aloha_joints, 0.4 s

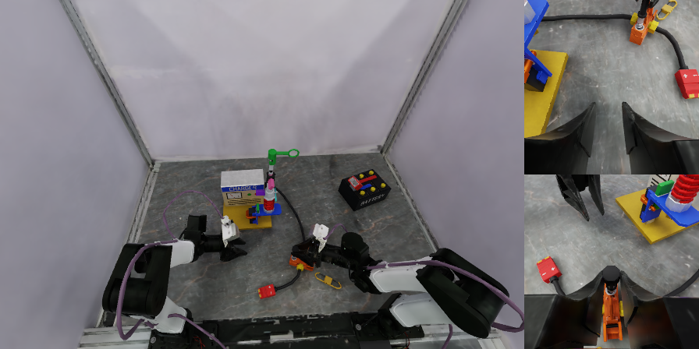R joints 35 79 10 56 -29 -7, 221 -54 97, 41 89 -19, 91 -42 0, 20. L joints -7 90 30 6 66 50, 259 126 59, 13 -94 -32, -99 -14 2, 36. Camera -123 67 893, 65 -2 -76, -5 -100 -2
[-0.130, 1.572, 0.520, 0.109, 1.144, 0.875, 0.42, 0.610, 1.377, 0.180, 0.969, -0.514, -0.116, 0.24]

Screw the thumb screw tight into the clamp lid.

[-0.130, 1.572, 0.520, 0.109, 1.143, 0.875, 0.42, 0.615, 1.408, 0.168, 1.011, -0.515, -0.119, 0.00]
